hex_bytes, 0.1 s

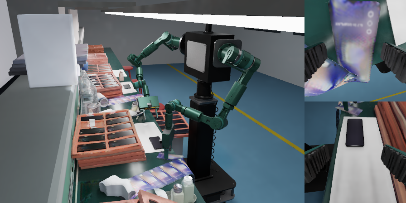R -8 718 1628, 18 67 -72, -97 0 -24, 80. L 96 810 1310, 0 100 0, 28 0 96, 80. Camera 841, 0 34 94, 100 0 0

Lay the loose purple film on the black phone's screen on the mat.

8008008008008008000008077FD812800800800000
